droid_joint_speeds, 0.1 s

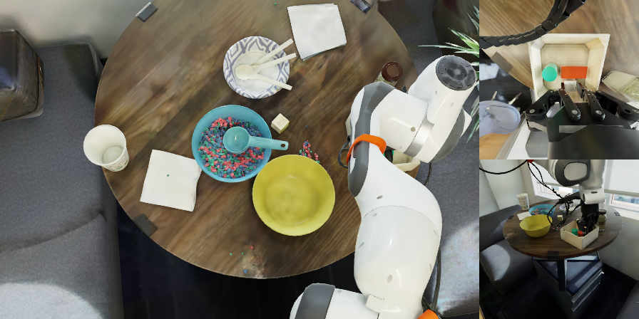R joints -14 36 -15 -87 11 123 58, 639 -308 40, 0 0 -100, 100 0 0, 36. Camera 299 90 1255, 25 -3 -97, -11 -99 0

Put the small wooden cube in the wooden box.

[0.06, -0.27, 0.00, 0.13, -0.09, -0.38, 0.02, 0.57]
